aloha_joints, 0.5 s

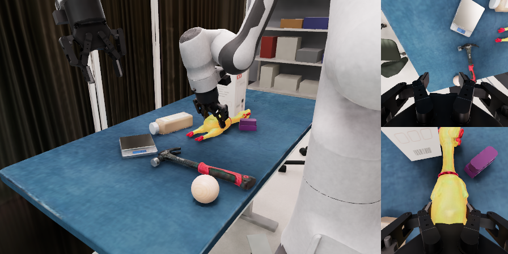R joints 6 24 18 -131 -38 135 108, 444 -106 33, -5 -37 -93, -99 14 0, 57. L joints 12 5 -7 -115 1 104 -26, 495 294 265, -28 -3 -96, -23 -97 9, 58. Camera -26 668 390, 55 -74 -38, -80 -60 0
[0.213, 0.089, -0.128, -2.015, 0.012, 1.822, -0.457, 0.68, 0.104, 0.423, 0.306, -2.283, -0.665, 2.362, 1.886, 0.68]

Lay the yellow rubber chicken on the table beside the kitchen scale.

[0.212, 0.347, -0.090, -1.718, -0.011, 1.696, -0.838, 0.68, 0.106, 0.319, 0.377, -2.296, -0.564, 2.266, 1.847, 0.20]
